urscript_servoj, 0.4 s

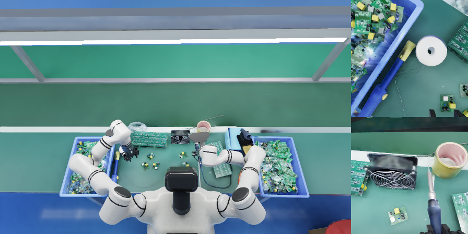R joints 53 96 -123 -120 -137 -105 254, 335 -102 120, 40 6 -91, 15 -99 0, 19. L joints -42 -74 100 101 105 113 -262, 295 266 143, 0 0 -100, 57 -82 0, 33. Camera -149 9 1279, 53 2 -85, 1 -100 -1
servoj([0.9279, 1.6744, -2.1484, -2.0917, -2.3986, -1.8277, 4.4269]) # right
rq_move(177) # right
servoj([-0.7339, -1.2940, 1.7522, 1.7581, 1.8348, 1.9641, -4.5681]) # left
rq_move(118) # left

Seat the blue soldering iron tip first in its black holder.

servoj([0.8008, 1.5117, -2.0117, -2.1156, -2.2610, -1.8130, 4.2860]) # right
rq_move(255) # right
rq_move(114) # left
